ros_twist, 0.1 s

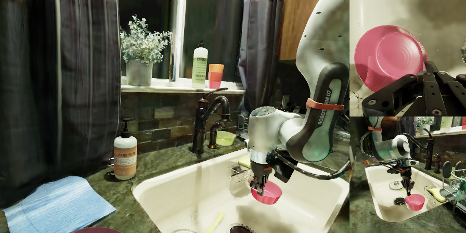R 421 -27 -101, 4 -29 -95, -15 94 -30, 2. Camera 126 600 296, 81 -55 -19, -55 -83 6

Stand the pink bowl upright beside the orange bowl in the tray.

twist: {linear: {x: -0.005, y: -0.006, z: 0.040}, angular: {x: 0.00, y: 0.00, z: 0.00}}
gripper: {position: 0.000}
